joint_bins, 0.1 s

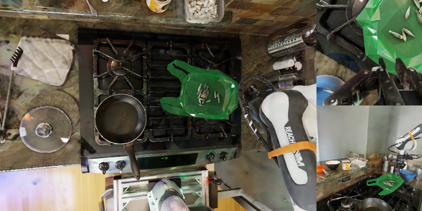R joints -23 1 -9 -124 3 125 21, 461 -278 168, 0 3 -100, 83 56 2, 22. Camera 452 209 770, -1 -21 -98, 0 -98 21

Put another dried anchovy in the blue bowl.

129 127 129 126 129 129 132 64
